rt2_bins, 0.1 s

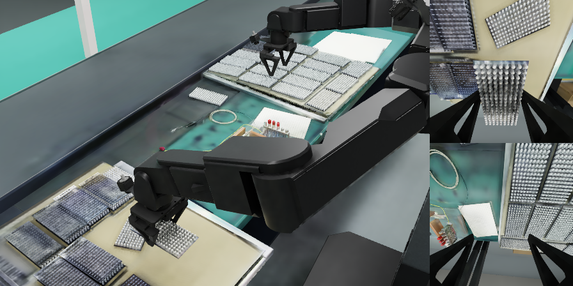R 482 -294 144, -10 7 -99, -7 -100 -7, 98. L 402 500 140, 1 0 -100, -10 -100 0, 67. Camera -34 1019 892, 40 -69 -61, -86 -50 0

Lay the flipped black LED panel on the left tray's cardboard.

0 126 123 120 128 137 125 0 125 132 121 128 128 127 112
